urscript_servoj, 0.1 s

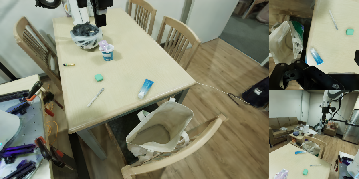R joints -1 -19 -13 -123 0 100 -20, 429 -101 466, -5 11 -99, -13 99 11, 86. Camera 361 -421 590, 31 55 -78, 87 -49 0
servoj([-0.0100, -0.3264, -0.2340, -2.1426, 0.0079, 1.7535, -0.3417])
rq_move(4)

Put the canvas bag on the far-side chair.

servoj([-0.0099, -0.2370, -0.2578, -2.1726, 0.0146, 1.8768, -0.3985])
rq_move(20)
